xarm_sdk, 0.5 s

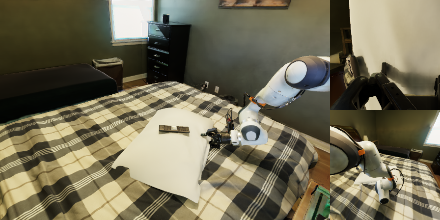R 621 -157 92, 80 47 -36, -31 -18 -93, 58. Camera 195 559 758, 64 -57 -51, -64 -77 6
arm.set_servo_cartesian([621.3, -156.8, 92.0, -111.2, 0.2, -59.5])
arm.set_gripper_position(559)

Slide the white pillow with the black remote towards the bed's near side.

arm.set_servo_cartesian([540.0, -249.1, 111.8, -113.8, 0.3, -59.0])
arm.set_gripper_position(184)
